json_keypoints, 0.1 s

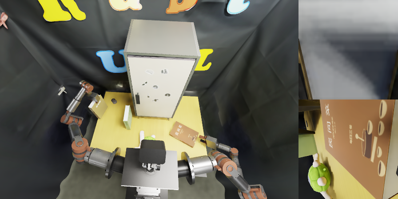R 264 -503 105, 44 76 -48, -25 -42 -88, 72. L 521 578 276, 0 0 -100, -29 -96 0, 38. Camera -87 17 1396, 51 2 -86, 6 -100 2
{"right": {"points": [211.0, -593.7, 163.5, 275.2, -483.8, 145.6, 252.6, -522.1, 65.2]}, "left": {"points": [520.9, 577.5, 396.2, 512.5, 549.9, 276.2, 529.2, 605.1, 276.2]}}

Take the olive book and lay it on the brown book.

{"right": {"points": [209.6, -597.2, 171.7, 273.6, -487.2, 154.5, 251.0, -524.8, 74.0]}, "left": {"points": [522.0, 576.7, 410.2, 514.2, 551.3, 290.1, 529.3, 602.8, 290.2]}}
